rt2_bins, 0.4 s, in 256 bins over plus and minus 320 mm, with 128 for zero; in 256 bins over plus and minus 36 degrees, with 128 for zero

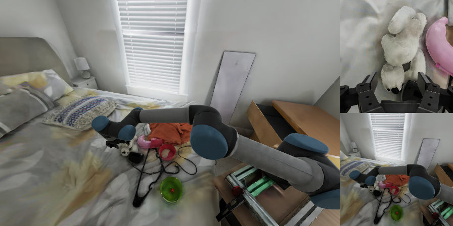R 531 722 70, 27 -20 -94, -15 -98 16, 62. Camera -61 661 696, 75 -35 -57, -41 -91 3

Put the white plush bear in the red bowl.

0 127 128 120 127 128 129 70
